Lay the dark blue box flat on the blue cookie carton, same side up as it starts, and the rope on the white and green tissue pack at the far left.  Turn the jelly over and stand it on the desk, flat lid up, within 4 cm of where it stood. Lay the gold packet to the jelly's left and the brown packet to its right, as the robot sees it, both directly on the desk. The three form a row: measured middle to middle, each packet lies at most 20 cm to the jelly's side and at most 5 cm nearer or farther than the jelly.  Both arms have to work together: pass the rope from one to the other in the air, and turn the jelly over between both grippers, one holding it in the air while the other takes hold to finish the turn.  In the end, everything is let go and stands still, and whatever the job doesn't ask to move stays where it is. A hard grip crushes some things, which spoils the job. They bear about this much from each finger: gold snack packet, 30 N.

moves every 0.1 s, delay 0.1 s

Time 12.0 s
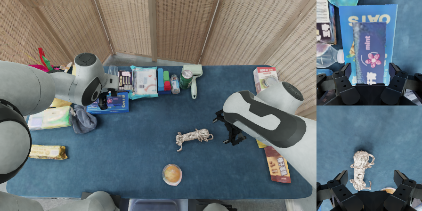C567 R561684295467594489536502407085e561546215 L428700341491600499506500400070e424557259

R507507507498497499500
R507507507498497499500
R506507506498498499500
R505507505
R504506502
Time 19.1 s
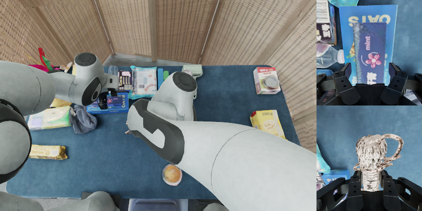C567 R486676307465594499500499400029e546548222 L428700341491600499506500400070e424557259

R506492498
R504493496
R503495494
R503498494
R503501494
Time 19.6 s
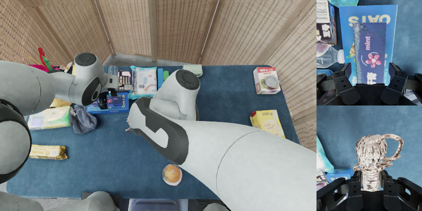C567 R487673308465593501498500400029e546547221 L428700341491600499506500400070e424557259

R503503496
R502503498
R501502500
hold
hold
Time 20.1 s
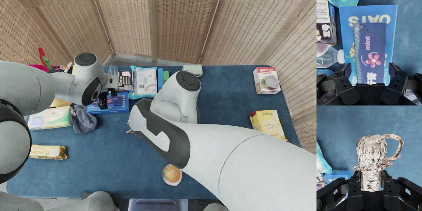C567 R487674307466594500499499400029e547547220 L428700341491600499506500400070e424557259

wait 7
L502485500500500500495
L503470500500500500495
L503445499500501494495
L500422495500502490500
L505407483501503485500
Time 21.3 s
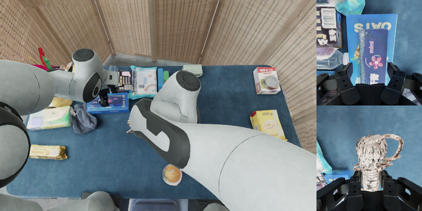C567 R487673307465594500499500400029e547547220 L431695343497600498507499400065e425555255

L510403471502504482500
L528419453502504481500
L543438440502504481500
L554459429501504482500
L560473423501503483500
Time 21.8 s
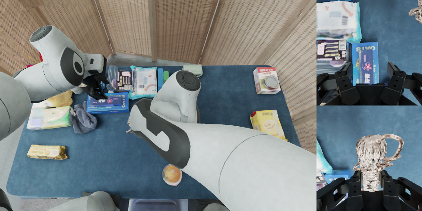C567 R487673307465594500499500400029e547547220 L441665336526597500503499400065e433547232

L562480422501503483500
L562483423501503482500
L556502435501502487500
L551520448502502491500
L537532464501501496500
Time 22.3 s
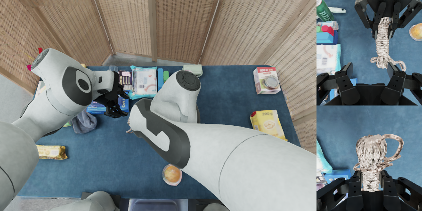C567 R487673307465594500499500400029e547547220 L469660313550587499499499400065e439546212

L525538477
L515535486
L511532492
L507524495
L504516495
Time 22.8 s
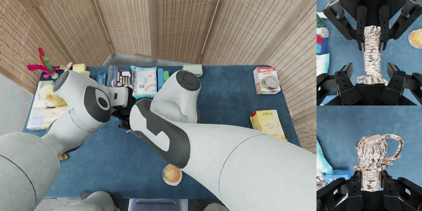C567 R487673307465594500499500400029e547547220 L476669309550586500499500400065e439546212

L501510495
L500505496
L500503497
L500502497
L500502497500500500460
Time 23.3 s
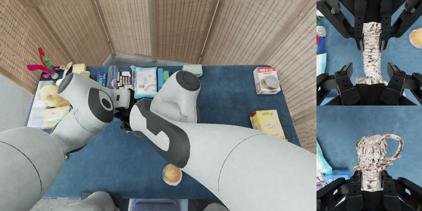C567 R487674307466594500499499400029e547547220 L477672308550586499499500400065e439546216

L500502496500500500460
L499502497500500500460
L498502497500500500460
L498501499500500500475
R499499498 L497500500500500500484
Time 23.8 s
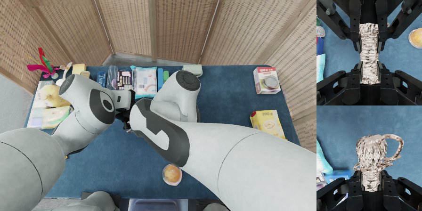C567 R487674307466594500498500400029e547547220 L477673308550586499498500400025e439546215

R499499498500500500531 L497500500500500500484
R499499498500500500531 L498500499500500501484
R505486498500500500540 L498500499
R510472497500500500540 L498500499
R516465490500494500536
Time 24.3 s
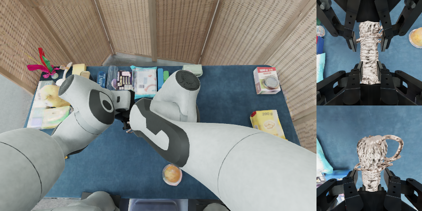C567 R487673308466594500499500400056e547547220 L477673307550586499499500400025e439546215

R523459481500487501523 L500498501
R523470472500477501510 L486498502
R522483467500469502500 L473498504500500500490
R519499462500464502500 L449499505500499500490
R517512460500462502500 L430500505500498500490
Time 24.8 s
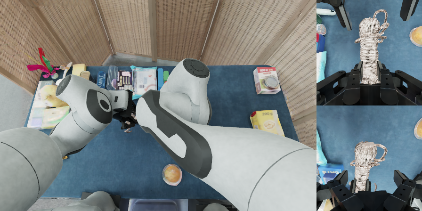C567 R493664303467594492521499402085e551546213 L473673308550586500499501400025e438546216

R516518458500461501500 L417501504
R514519457499460501500 L413501504499498500490
R513519458499460502500 L414501504
R511520459499460502500 L417501505497499500490
R511521461499460502500 L419502508497499500490
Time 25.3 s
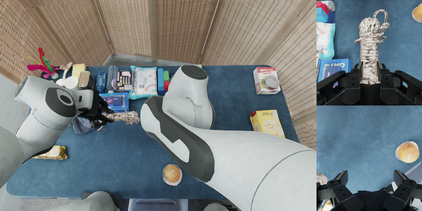C567 R498670290474594476564498423085e551546213 L443673310550587504504503400025e434546218

R511522461499460502500 L418503512497499499490
R511523461498460502500 L417505513497499499490
R511523461498460502500 L415506513496499499490
R511523461498460502500 L414506513496499499490
R511523461498460502500 L414506513496500499490
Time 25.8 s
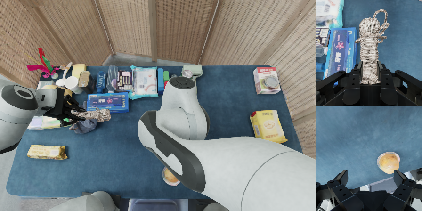C567 R503678277490593465594498467085e550546214 L408674313549587507508503400025e426547227

R511523461497460502500 L414506513496500499490
R511523460497460502500 L413506513496500499490
R510523462498461502500 L413507513496500498490
R510522463498462502500 L412507513496500498490
R508519469499468502500 L422517511496500499490
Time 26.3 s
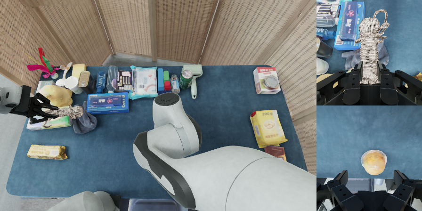C567 R507685266505592462600498510085e549546214 L380674316549587508511503401025e415550238

R506516475499474502500 L432527510496500499490
R504512484500483502500 L454539508496501499490
R503508490500490502500 L472548506496502498490
R502506494500495501500 L487546506497502498490
R502504495500496501500 L493541506
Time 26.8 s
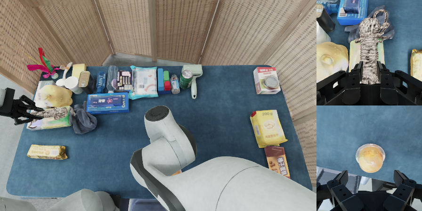C567 R508689260514592463594499533085e548546214 L360687317549587506512500401025e403558252

R502504496500497501500 L496529508
R501504495500497501500 L498519510
R501504496 L498509511
R501503496 L498503510
R500502497 L498502510
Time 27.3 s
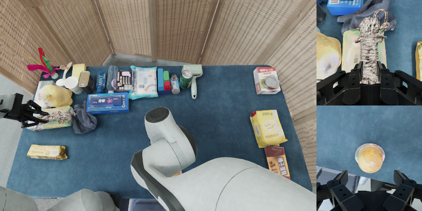C567 R509689259514592463593500536085e548546214 L359695317549587504511498401025e399563257

L498502510
L498502510
L498502510
L498502508501499499530
L499502505501500499530
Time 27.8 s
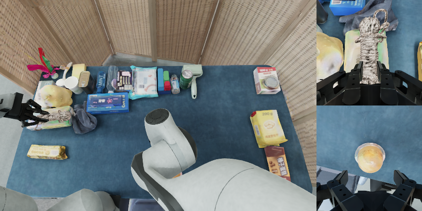C567 R509690259515592464593500537085e548546214 L359695319549587505511500401025e399563257

L499502502500500499530
L500501500500500500521
L500499499500500500509
L501498499
L501497499
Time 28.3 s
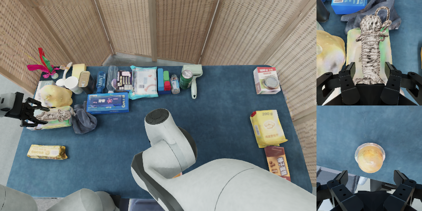C567 R509690259515592464593500537085e548546214 L358696319550587505512500401055e398564258

L501497499
L501497499
L501497499
L501497499
L501497499
L501497499
L501497499
L501497499
L501498499
L501499498
L502500498
L502500497
L502500497
R502513495 L502490498
R504527490 L502480498
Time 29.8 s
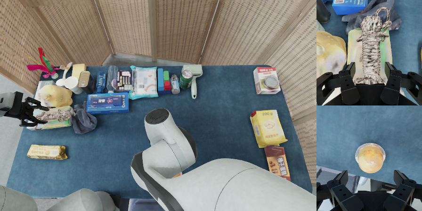C567 R508690259514592464593500536085e548546214 L358696320550587506512500401055e398563257

R506536486 L501468498501502500500
R508543482 L501459497501504502500
R507542482 L502450495503508503500
R506539483 L503445493503512505500
R504536485 L511447489505517507500
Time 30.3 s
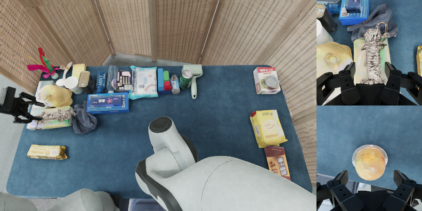C567 R510701255514592464594499535085e544548220 L359681321550586508507505400055e403558251

R504533486 L518450486506521508500
R503525489 L528457484507523508500
R502517491 L535462483507524509500
R501510494 L542470481507524509500
R500506496 L547474479507524509500
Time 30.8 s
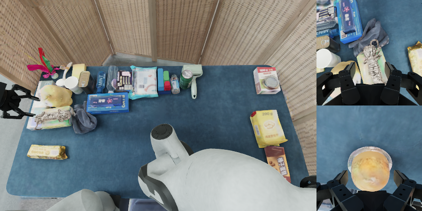C567 R511708252514592464594499535085e540550226 L367665319546588506483516403055e412551240

R499504497 L550480478507523509500
R499504497 L551484477507522510500
R500504496499499501465 L551486477508521511500
R500504497499499500465 L551487477508521511500
R501503498500499500465 L551487477509521511500
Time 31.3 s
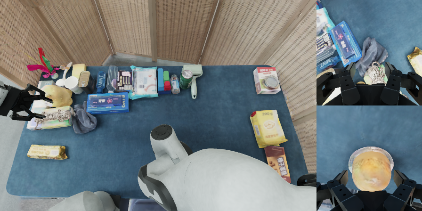C567 R511708252514592464593500536077e539550227 L387657313542591504457524413055e425546224

R501502499500500500480 L550487478509521511500
R501488499500500500487 L549486478509521511500
R501474499500500500487 L549486479509521511500
R500460500492497506487 L549486480509521511500
R498447502485493513490 L548486480510521511500
